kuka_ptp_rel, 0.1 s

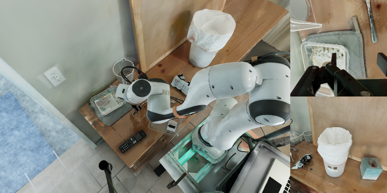R joints 31 -17 2 -152 -24 149 -30, 412 233 143, 37 -4 -93, -92 14 -37, 70. Camera 9 447 1073, 36 -28 -89, -64 -76 -2

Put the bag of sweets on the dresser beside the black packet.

PTP_REL {A1 0.55, A2 2.75, A3 -0.45, A4 3.71, A5 2.91, A6 -2.03, A7 -2.55}
GRIP(76.0)
